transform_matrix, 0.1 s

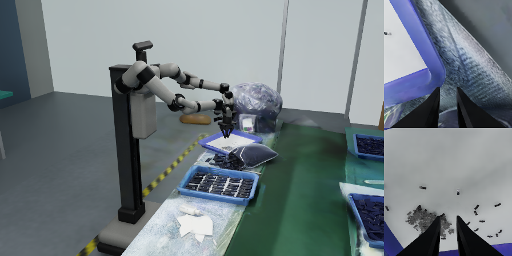R 445 199 65, 0 -3 -100, 57 82 -2, 18. L 403 425 74, 0 0 -100, -69 73 0, 18. Camera 906 -1720 836, -32 88 -34, 94 34 0
right matrix: -0.818 0.575 -0.003 0.445 0.574 0.818 -0.025 0.199 -0.012 -0.022 -1.000 0.065; gripper: 0.018
left matrix: -0.725 -0.689 -0.004 0.403 -0.689 0.725 0.000 0.425 0.003 0.003 -1.000 0.074; gripper: 0.018

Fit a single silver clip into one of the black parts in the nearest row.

right matrix: -0.802 0.598 -0.005 0.443 0.598 0.802 -0.007 0.214 0.000 -0.009 -1.000 0.042
left matrix: -0.730 -0.683 -0.001 0.404 -0.683 0.730 0.001 0.425 0.000 0.002 -1.000 0.074; gripper: 0.019
